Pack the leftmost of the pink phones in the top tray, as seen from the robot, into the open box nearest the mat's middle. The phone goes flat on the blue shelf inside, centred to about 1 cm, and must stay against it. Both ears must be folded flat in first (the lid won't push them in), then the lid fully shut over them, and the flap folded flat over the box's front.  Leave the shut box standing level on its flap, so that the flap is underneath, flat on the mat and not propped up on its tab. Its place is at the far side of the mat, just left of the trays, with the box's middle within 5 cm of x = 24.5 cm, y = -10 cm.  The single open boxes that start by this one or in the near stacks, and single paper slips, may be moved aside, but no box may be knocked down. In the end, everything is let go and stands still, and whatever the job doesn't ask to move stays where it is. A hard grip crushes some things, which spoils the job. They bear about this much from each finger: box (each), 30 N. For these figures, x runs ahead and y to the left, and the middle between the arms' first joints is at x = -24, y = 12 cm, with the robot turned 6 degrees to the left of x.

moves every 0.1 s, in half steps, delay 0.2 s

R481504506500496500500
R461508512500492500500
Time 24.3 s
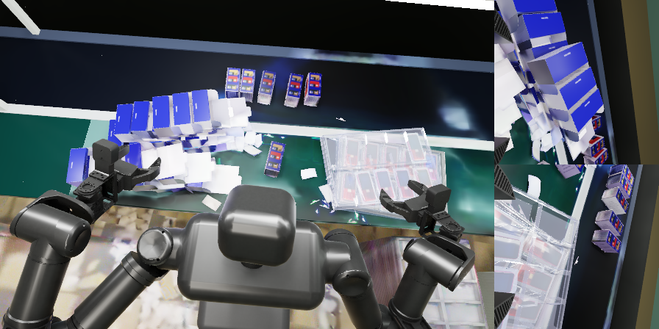C571 R621729315477558578596500529095e601733208 L429699332529560575593501463095e392677211

R417518529500484502491
R384526541500478502491
R360530545502472502484
R354532546502472502488e511512525
R352532546500470502485e522508536
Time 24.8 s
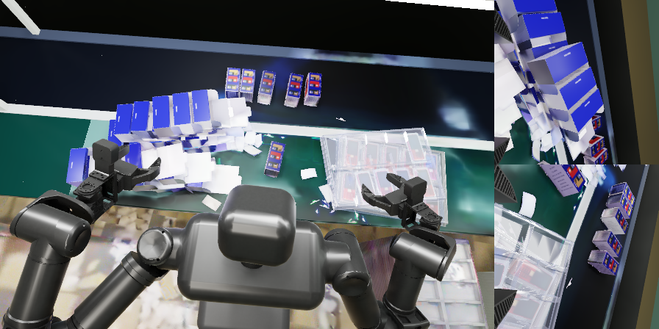C571 R604733321468557575592499540088e601735212 L429699332529560575593501463095e392677211

R354530544500470500490
R355532538500470502487
R354532530500468502490
R357534521500468502486e534498557
R359536515500468502490e535494559
